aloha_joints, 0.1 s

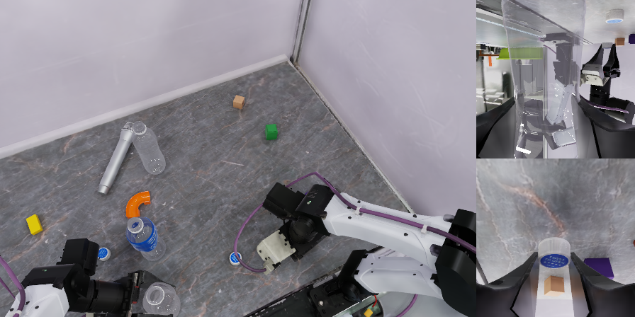R joints 29 68 35 -55 2 -74, 154 -266 46, 3 -2 -100, 98 21 2, 29. L joints -20 84 45 -56 48 -83, 136 95 124, -32 -67 -66, 91 -43 -1, 47. Camera -3 -2 848, 46 -21 -86, -42 -91 0
[-0.350, 1.474, 0.779, -0.982, 0.834, -1.441, 0.56, 0.499, 1.193, 0.603, -0.965, 0.038, -1.285, 0.34]

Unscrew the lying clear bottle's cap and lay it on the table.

[-0.342, 1.520, 0.751, -0.916, 0.883, -1.419, 0.52, 0.486, 1.239, 0.569, -0.917, 0.002, -1.292, 0.28]
